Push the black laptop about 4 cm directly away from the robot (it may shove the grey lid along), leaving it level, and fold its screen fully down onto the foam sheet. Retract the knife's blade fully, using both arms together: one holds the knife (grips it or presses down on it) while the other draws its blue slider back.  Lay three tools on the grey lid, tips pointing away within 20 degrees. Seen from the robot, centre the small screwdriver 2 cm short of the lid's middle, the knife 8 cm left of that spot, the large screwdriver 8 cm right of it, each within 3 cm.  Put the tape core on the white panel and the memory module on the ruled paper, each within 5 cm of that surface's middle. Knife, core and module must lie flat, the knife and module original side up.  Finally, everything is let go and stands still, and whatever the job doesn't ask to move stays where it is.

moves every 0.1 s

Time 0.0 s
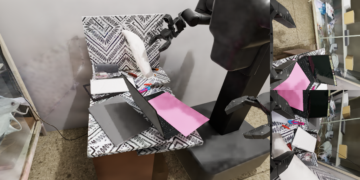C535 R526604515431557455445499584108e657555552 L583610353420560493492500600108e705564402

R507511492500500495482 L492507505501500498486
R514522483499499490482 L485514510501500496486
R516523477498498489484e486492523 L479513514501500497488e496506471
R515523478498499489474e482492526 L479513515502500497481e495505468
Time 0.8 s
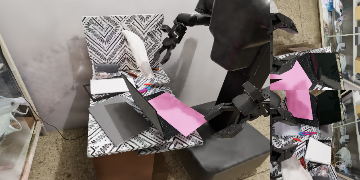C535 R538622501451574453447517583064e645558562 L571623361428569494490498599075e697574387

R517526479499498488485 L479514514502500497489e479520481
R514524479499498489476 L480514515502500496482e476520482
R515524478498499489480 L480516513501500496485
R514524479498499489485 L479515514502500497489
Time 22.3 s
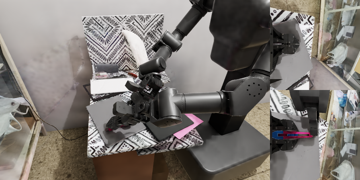C535 R485655397447580471453500588027e554580489 L467649388432570521495466594000e593580369

L500505502
L500507503
Re492494503 L500508502
Re491493503 L500507502
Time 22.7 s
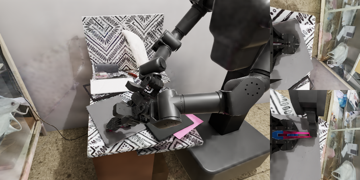C535 R486655397448580471453501588027e553580489 L467651388432570522495466594000e592580370

R497499502 L500504501
L501504501
L502504501
L502504501
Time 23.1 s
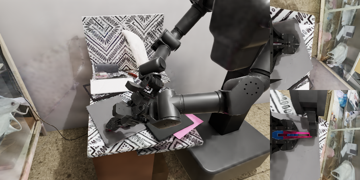C535 R485655397447580471452500588027e552579490 L466651388431569522495466594000e592580370

L502504501
L502504501
L502503501
L502503501
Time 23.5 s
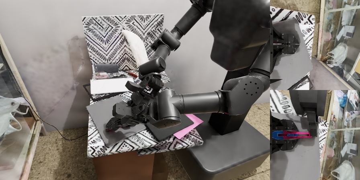C535 R485655398447580471453500588027e552579490 L466651388431569522495466594000e592580370

L502503501
L502503501
L502503501
L502502500
L502502500
L502502501
L502502501
L501502500
L501502500
L501502500
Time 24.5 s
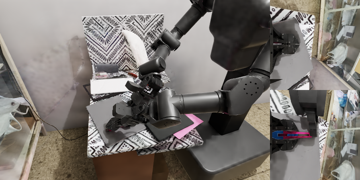C535 R485655398447580471453500588027e552579490 L466651388431569522495466594000e592580370

L502502500
L502502500
R500500500500499500514 L501502500
R500500500500499500509 L501502500
R500501500500500500506 L501502500
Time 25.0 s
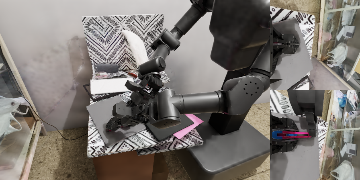C535 R484654397447579471452500588034e551578490 L466651388431569522495466594000e592580370

R502502501 L502502500
R502503501 L502502500
R501502501 L501502500
R501497500501495500500 L501502500
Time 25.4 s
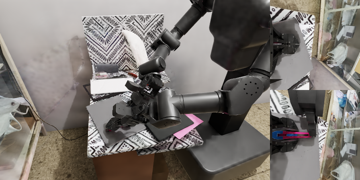C535 R485655397447580470451500587034e551578491 L466651388431569522495466594000e592580370

R501492500501491500500 L501502500
R498487499500490500500 L502502500
R498486499499489500500 L502502500
R498491499500493500466 L501502500
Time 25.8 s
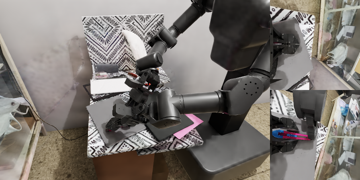C535 R485651397452580464440500580030e548576495 L466651388431569522495466594000e592580370

R498496501500498501466 L501502500
R501499499500500500476 L502502500
R501500499500500500494 L502502500
L501502500
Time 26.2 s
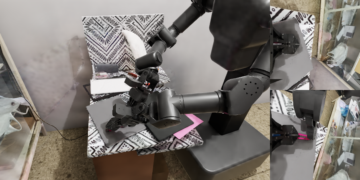C535 R485650397452580463439500579000e547576495 L466651388431569522495466594000e592580370

L501502500
L502502500
R493502496 L502502500
R485504492 L501502500
R488504495 L501502500
R496504499 L502502500
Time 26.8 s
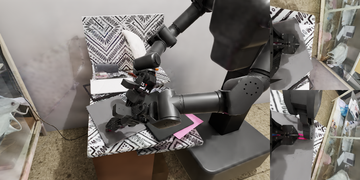C535 R481652395452580463439500579000e546574491 L466651388431569522495466594000e592580370

R501506501e497496500 L502502500
R502507501e497496500 L501502500
R504506505 L502502500
R508505508 L502502500e499496495
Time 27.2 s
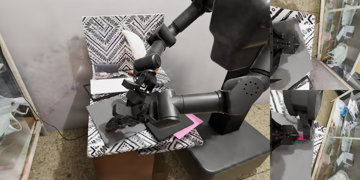C535 R482652395452579463439500579000e546573492 L466651388431569522495465594000e592580370

R511505509 L502502500e499496495
R512505508 L501502499
R512505507 L501502498
R513506507 L501502498
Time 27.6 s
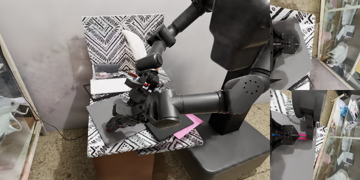C535 R485652397451579463439500579000e546575495 L466651389431569522495466594000e592579369

R514506508 L501502498
R514506508 L501502498
R513506508 L501502498
R513506507e499501509 L501502498
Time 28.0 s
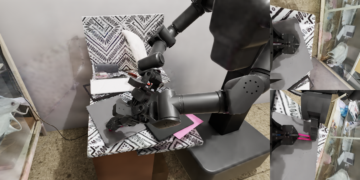C535 R488652399451579463439500580000e547576499 L466651389431569522496466594000e592579369

R509497506501500498514e496497508 L501502498
R506488504501500499505 L501502498
R503483504500502499507 L505490494499500500514
R502481504498503499500 L510478490498501500506
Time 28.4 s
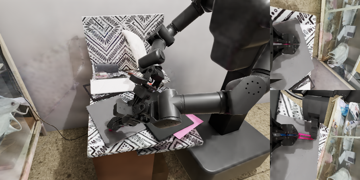C535 R491647400452580464441501581005e545576501 L469651387433571521495467594003e594579367

R502485506498503499510 L515472484497502501512
R503489507499503499509 L515468482496504504508
R503491505499503499507 L515473483495504504507
R503490504498503499510 L516475482495503504515
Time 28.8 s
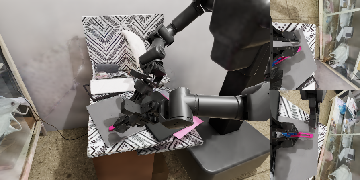C535 R491642403451580465445503583015e545576504 L477644380433572519500474597014e603579357

R503490506498503499508 L517472483495504504513
R502491506499502500506 L517474481495503504510
R502491505499503500510 L517473483495504504516
R503490505499503499508 L518474484495504503514
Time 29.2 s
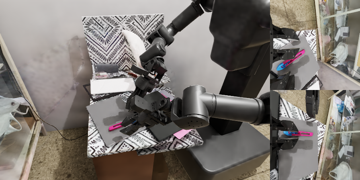C535 R492639405450580466448504585025e546577507 L487637373433572517505482598031e612577348

R503491504498503499506 L515474483495503503510
R501494503 L507480491498502503500
R502495503499501499508e498498504 L505483493498502503513
R502494504500502499508e497497505 L506483493498502503512
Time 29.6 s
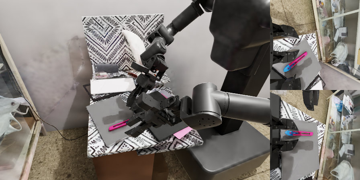C535 R493636406450580466451506587032e546577509 L492633368432572515509487599043e618574343

R500492504500502500506 L506483491498502503510
R501494502 L504485494499502503500
R501495502499501500500 L502486495499501503500
R501496502 L500486497
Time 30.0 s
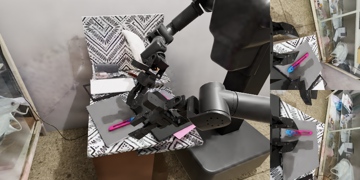C535 R493634407450580466452507587036e545576510 L495631366432572515511489599050e621571340

R501498501 L499487497499501502500
L499487497
L498486497
L498486498499501503500
